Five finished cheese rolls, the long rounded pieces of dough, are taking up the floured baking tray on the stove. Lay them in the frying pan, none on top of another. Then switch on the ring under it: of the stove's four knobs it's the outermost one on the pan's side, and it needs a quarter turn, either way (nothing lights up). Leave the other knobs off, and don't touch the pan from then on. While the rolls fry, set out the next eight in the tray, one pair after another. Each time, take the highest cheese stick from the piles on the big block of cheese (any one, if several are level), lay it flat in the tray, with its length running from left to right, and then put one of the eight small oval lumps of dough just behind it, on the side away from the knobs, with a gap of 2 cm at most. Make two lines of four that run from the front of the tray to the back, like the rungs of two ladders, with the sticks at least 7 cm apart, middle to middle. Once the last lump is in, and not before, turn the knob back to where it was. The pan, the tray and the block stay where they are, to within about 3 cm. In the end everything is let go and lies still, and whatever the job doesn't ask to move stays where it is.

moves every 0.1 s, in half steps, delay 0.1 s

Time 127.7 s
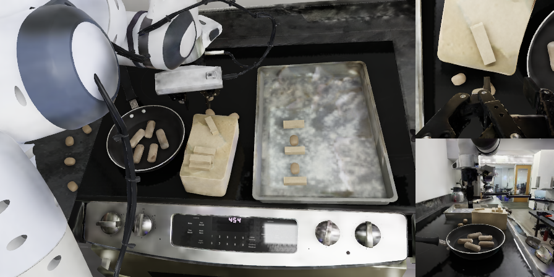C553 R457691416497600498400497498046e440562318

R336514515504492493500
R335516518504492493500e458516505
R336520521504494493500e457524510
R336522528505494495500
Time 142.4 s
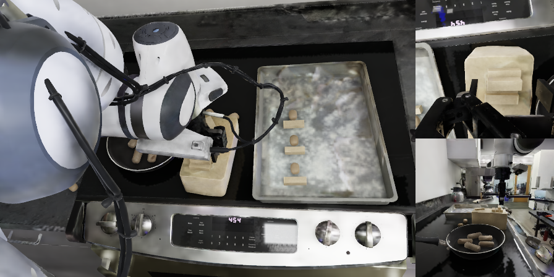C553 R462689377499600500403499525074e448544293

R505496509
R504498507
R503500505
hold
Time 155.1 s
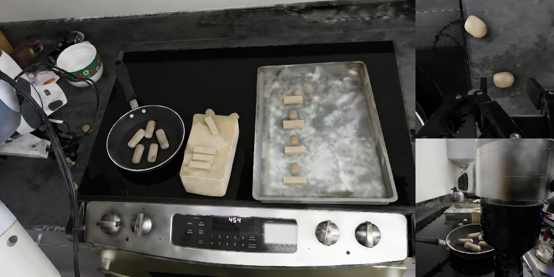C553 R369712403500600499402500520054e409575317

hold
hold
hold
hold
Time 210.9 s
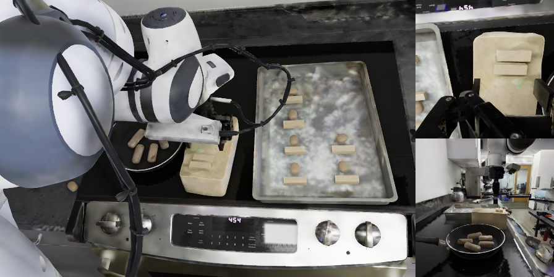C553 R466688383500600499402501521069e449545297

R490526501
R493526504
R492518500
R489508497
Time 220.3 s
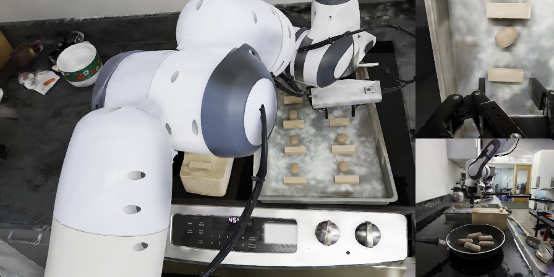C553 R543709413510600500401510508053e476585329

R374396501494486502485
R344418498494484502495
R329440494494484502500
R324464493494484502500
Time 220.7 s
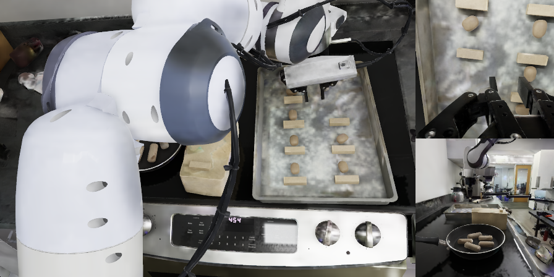C553 R522693417508600501400508497033e467572324

R326478493494484500500
R331488496496484499500
R335494501496482499500
R338500506498482501500
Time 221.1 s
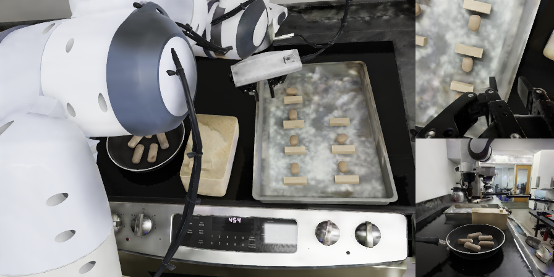C553 R493691418506600499401505485033e457565321

R342504512500482500500
R342508514499480498500
R343512517501480498500
R342514520501480498500
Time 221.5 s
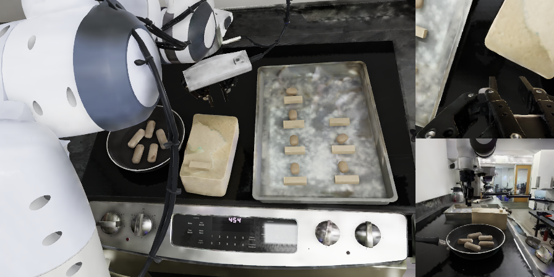C553 R470691419504600498404503472033e450563320

R342516522502480499500
R345516525502480499500
R346520529502480499500
R346522535503482497500
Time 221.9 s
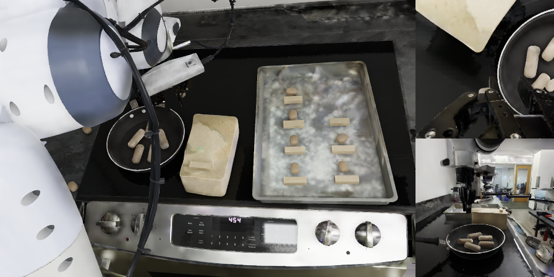C553 R439693419501600498410500457033e442564320

R344526542503482497500
R341530547503484497500e452558538
R339534548501484498500
R341538549499486498500
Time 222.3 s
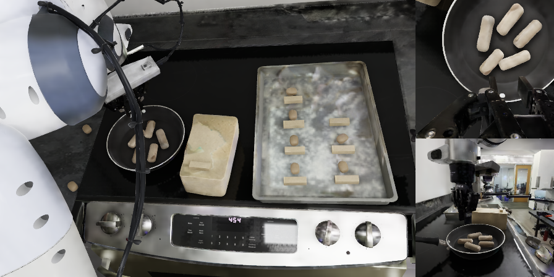C553 R413694421500600500417500445033e434567322

R343540548499488498500
R358544549499492498500
R369550546499494496500
R400554544499498496500
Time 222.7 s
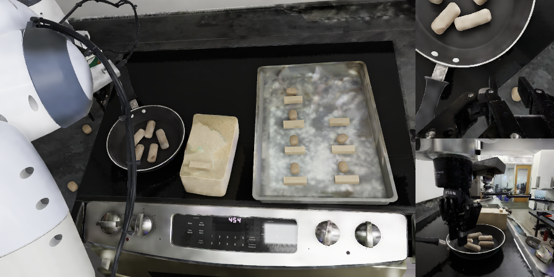C553 R389697423498600500423498437033e427574325

R424556541501500496500
R449560541
R463564539499504496500
R479564537499504496500
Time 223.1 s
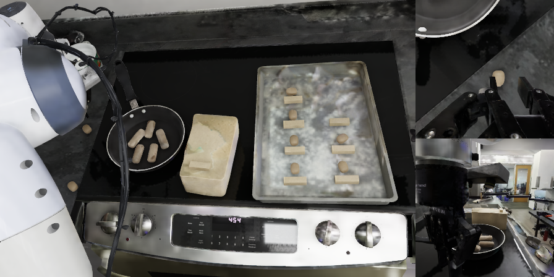C553 R379702425498600500425498434033e423582328

R488564534499504496500
R496556530500506494500
R499546525500506494500
R498530517501506496500
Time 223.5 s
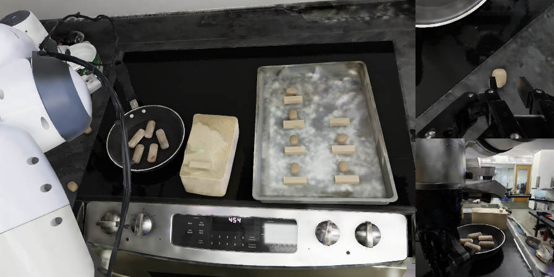C553 R377709427498600499425498434033e421588330

R501516510501506496500
R501512510501506496500
R501510510501506496500
R501510510501506496500
R501510510501506496500
R501510512501506496500
R501510512501506496500
R503512510501506496500
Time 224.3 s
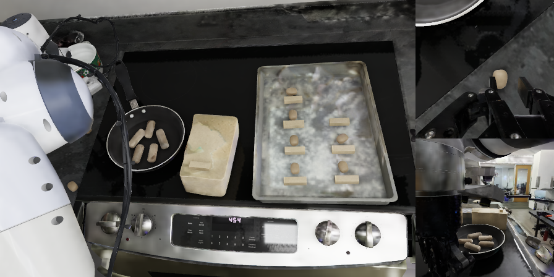C553 R376710427498600499425498434033e421589331

R502512508
R502510508
R503508505
R503502503
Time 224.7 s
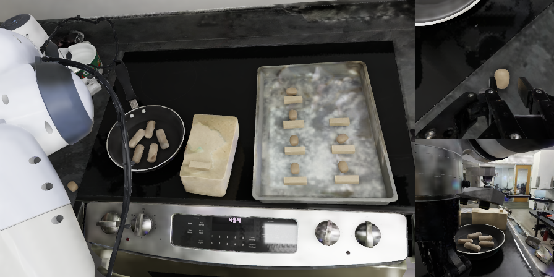C553 R376711428500600499423499436033e420591331

hold
hold
hold
hold
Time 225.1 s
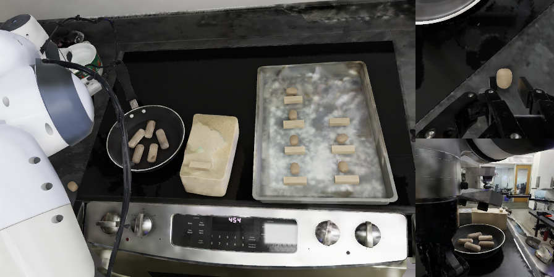C553 R377712429500600500423500436033e420592332

hold
R499514498500492500500
R499530498500486500500
R498538499500488500500
R496538501501490502500
R495526505501492504500
R494514510503492503500
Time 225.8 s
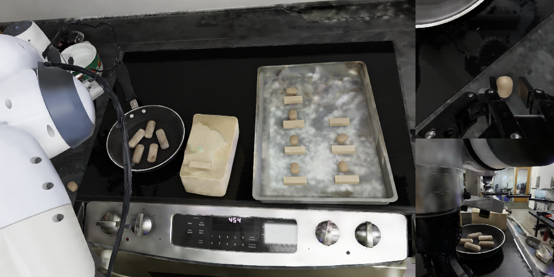C553 R377716427502600498425500434033e420594332

R493506512503492503500
R492504510503492503500
R494504510503492503500
R496506507503494503500
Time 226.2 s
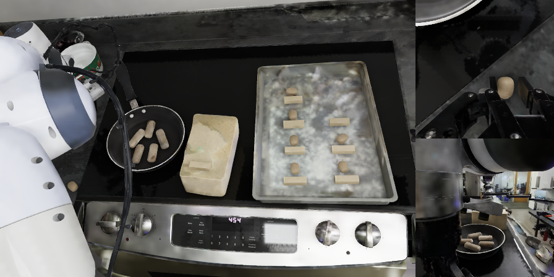C553 R377717428502600498426500433033e419595332

R495506505503496503467
R495504505503496503467
R497502503501498504470
R498500501501500502479
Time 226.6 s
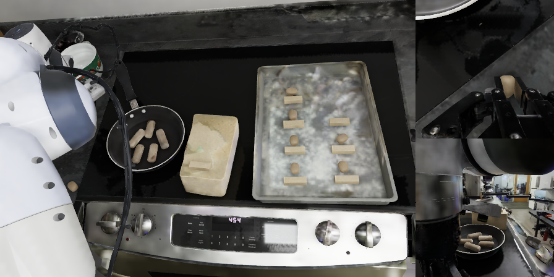C553 R377717428501600500427501431014e419595333

R498500501501500502486
R498498501499500502486
R499482498499502502486
R501464496
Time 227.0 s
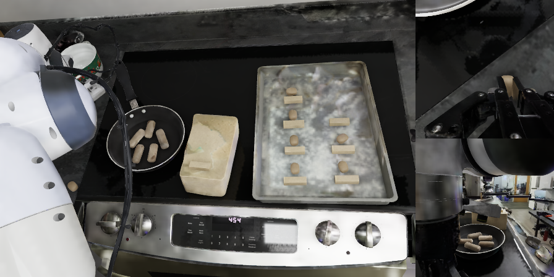C553 R376717429501600500428501431014e420595332

R515424496498504501490
R531386492498508501490
R574366482496512499490
R613362467493518498490
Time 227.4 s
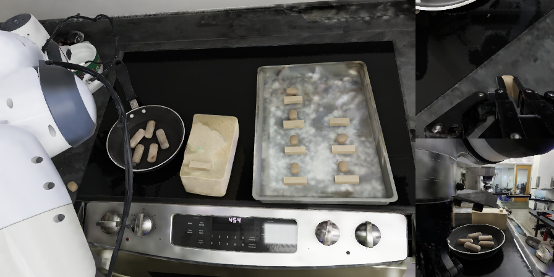C553 R378707433500600503426502432014e422590331

R653384453491522496490
R676408444491524496490
R686436437491526496490
R688456435491526498490
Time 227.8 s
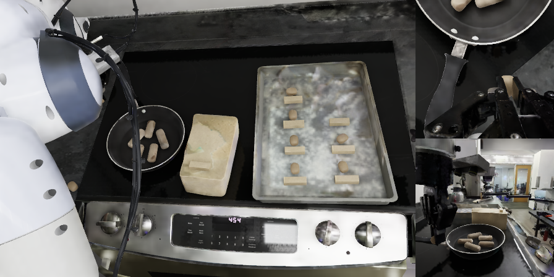C553 R402693433502600502420503441014e431577328

R684472438493528498490
R679480443496528499490
R675488449498530499490
R673494451500530500490
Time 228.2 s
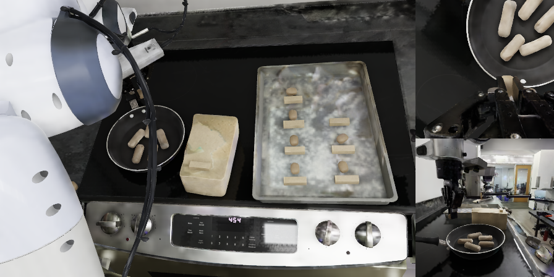C553 R431691430505600500412504452014e440570325

R670498456500530500490
R670502456500532500490
R669504459500532500490
R666506462500532500490
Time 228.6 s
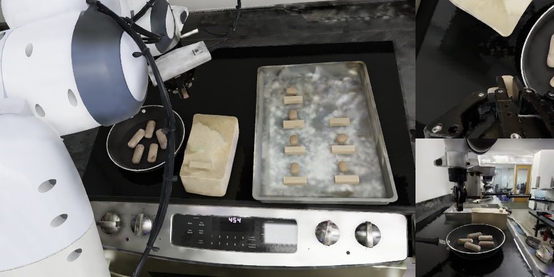C553 R459693427507600499406506466014e448568324

R665508466502532499490
R664512470502532501490
R665518474502530501490
R666522478502530499490
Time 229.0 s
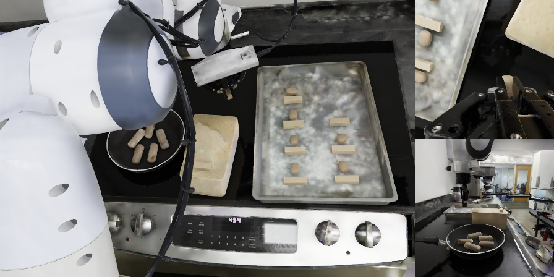C553 R486694423508600499402508481014e456569324

R668524484502528499490
R668522492502528499490
R669526498502526499490
R672528499502524499490
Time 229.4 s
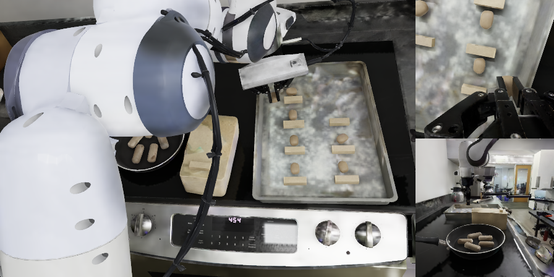C553 R509697420510600499401510493014e464572325

R655534500502520501490
R641538499501518502490
R608540502499514502490
R582542505499512502490
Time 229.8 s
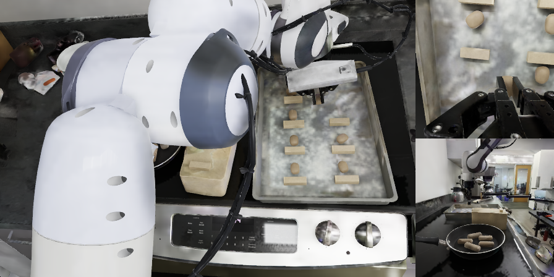C553 R537703418511599500401511504014e474582328

R553542511499508502490
R536544511499508502490
R520538513497506503490
R514534513497504505490
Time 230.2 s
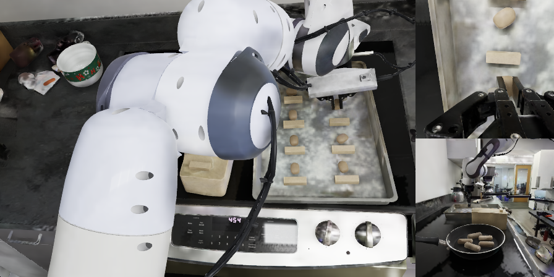C553 R544710419512599500401512507014e478589330

R506524509499504504490
R503516505499504504490
R499506498
R498498492
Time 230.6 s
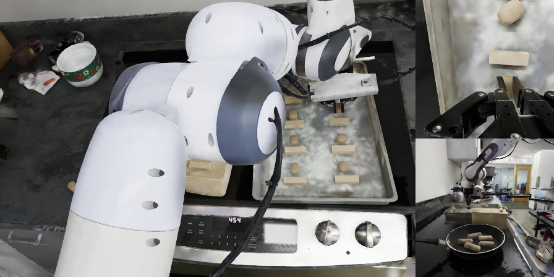C553 R545714420512599499401512507014e480594331

R498494492
R498494492
R498494492
R496494493
R496494493
R496494493
R496494493
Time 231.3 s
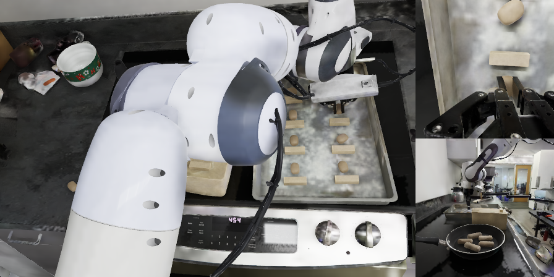C553 R545714420511599500401511508014e480594331

R498494492
R498494492
R497494495
R497494497
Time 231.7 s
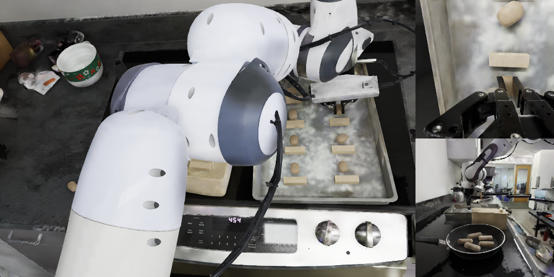C553 R545714419510599499401510509014e480594331

R497494497
R498494499
R498498499
hold
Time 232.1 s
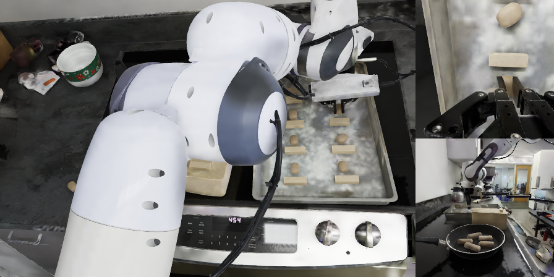C553 R545713419510599499401510509014e480594331

hold
hold
hold
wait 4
R498498501499500498514
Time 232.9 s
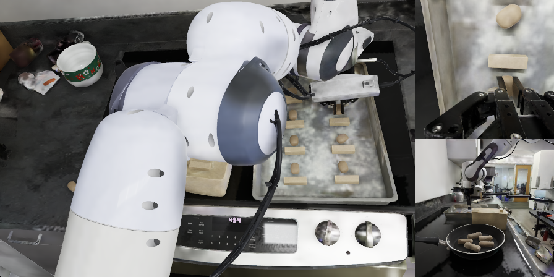C553 R545713419510600499401510509014e480593331

R500498500499500498513
R498482501499500498513
R498466501499500498506
R476440488500502500540
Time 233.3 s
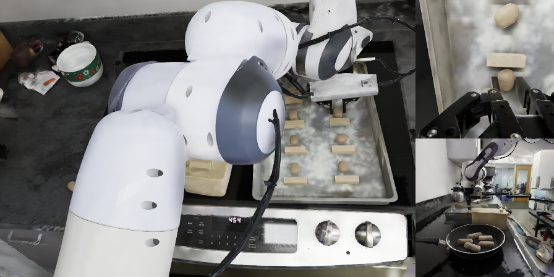C553 R544712419510599499401510508027e479591331

R454420475500502500540
R412416451499504502540
R378418431499508504534
R355434415499510504525
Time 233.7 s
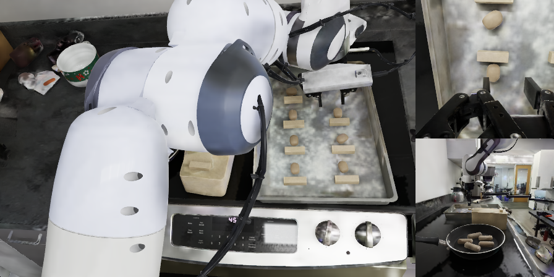C553 R538703417509600499401509508052e475583328

R344446405501512504516
R342460400503514503507
R344468399503514503500
R347470400503514503500
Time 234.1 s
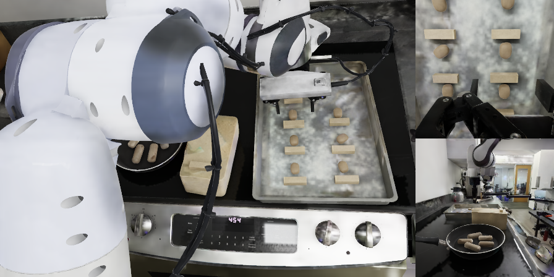C553 R514696406505600498401505511073e464565320

R350470404505514503500
R353470409505514503500
R354468413504514501500
R362468419506514500500
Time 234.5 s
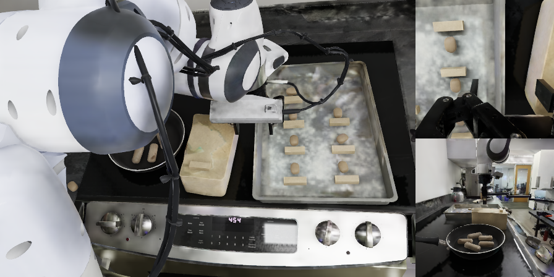C553 R490693392501600497401502515073e456553309

R369468428506512500500
R395472441506510498500
R417476454505508497500
R444482476507508496500
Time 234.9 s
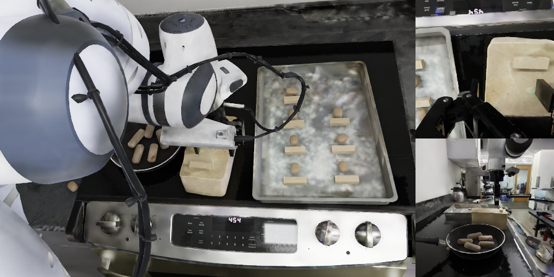C553 R467690378498600497402499519073e451546297

R462488491507506496500
R479500506507506496500
R492510515505504495500
R499514521505504495500
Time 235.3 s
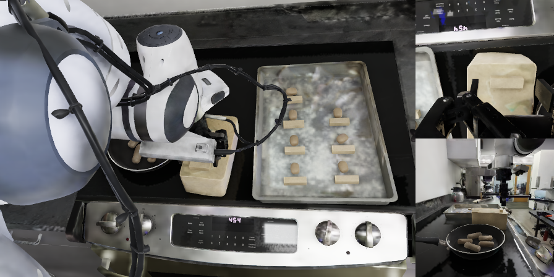C553 R461690374498600497402498520073e449544293

R503514526505504495500
R502510524505504495500
R501504520505504495500
R501502520505504495500
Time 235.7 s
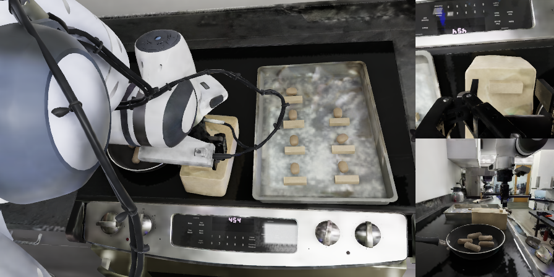C553 R461691373498600497402499520073e449544293

R502500524505504495500
R503498526505504495500
R505498528505504495500
R505498528505504495500
R505498528505504495500
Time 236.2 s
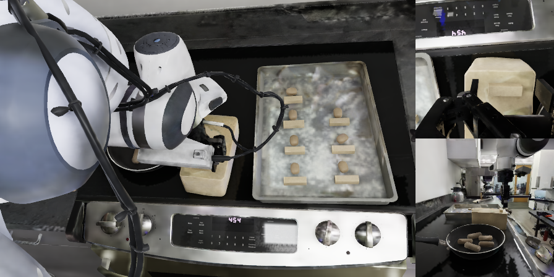C553 R461692373498600498402499521073e449544293

R504498524503504497500
R503500520
R504502515
R505504511
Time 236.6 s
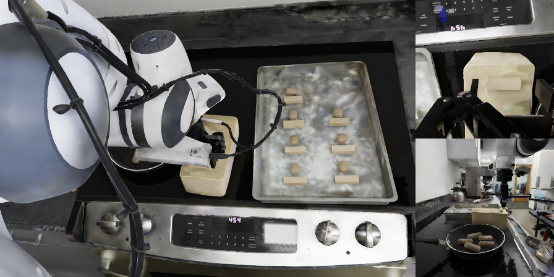C553 R461691375500600500402500522073e449544293

R505506505
R505506503
R504504499
hold
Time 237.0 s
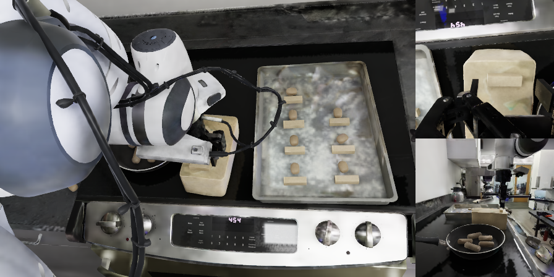C553 R461692376500600499403500522073e449544294

hold
hold
hold
hold
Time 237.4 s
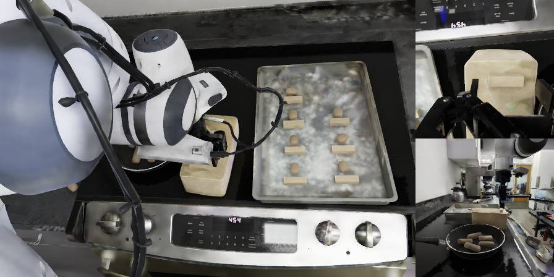C553 R461692376500600499403500523073e449545295

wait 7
R500510500
R498524501
R498530501
R500536500
R500530500
R501524502
R499516502
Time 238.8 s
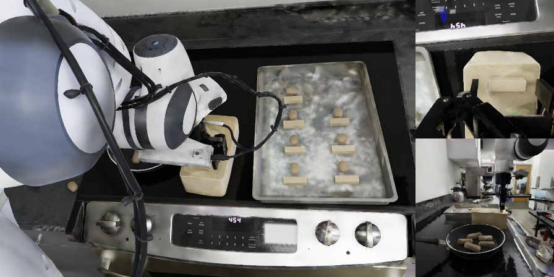C553 R461695376500600499403501522073e449545297

R499512504
R499510504
R499510504
R499510502502500501460
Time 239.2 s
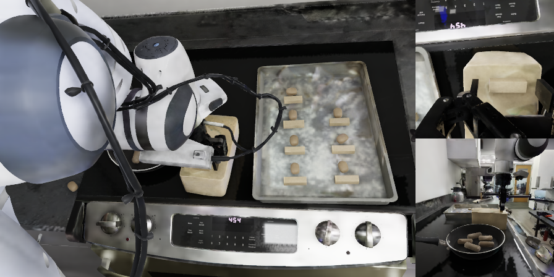C553 R461695376500600499403500522073e449546298

R499508502500500500460
R498506501500500500460
R498502501500500500460
R499498502500500500460
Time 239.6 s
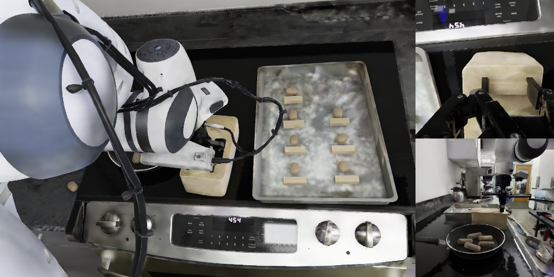C553 R461697376500600499403500522047e449546298

R499496502500500500460
R501480502500500500460
R502464501500500500460
R525452514
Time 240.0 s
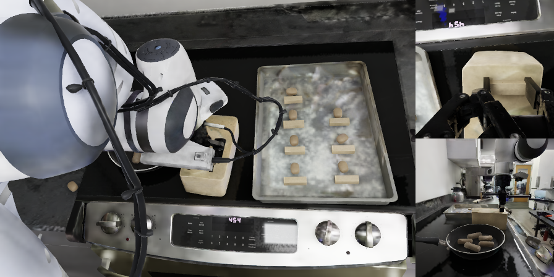C553 R461696377500600500403500522047e449546298

R547442522
R592450543500496500490
R626462561
R646484574498494501490
